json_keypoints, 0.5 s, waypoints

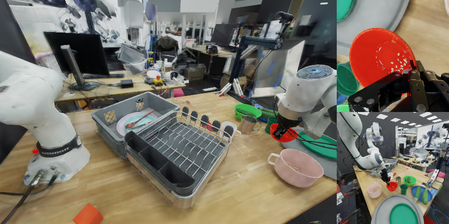R 485 -55 92, 12 -33 -94, -31 88 -35, 4. Camera 193 573 520, 80 -25 -55, -28 -96 2
{"arm": {"points": [470.9, -15.6, 204.2, 489.0, -65.6, 96.0, 481.4, -44.1, 87.5]}}

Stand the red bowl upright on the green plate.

{"arm": {"points": [414.5, -202.0, 206.7, 430.7, -251.6, 98.2, 424.5, -234.0, 91.1]}}
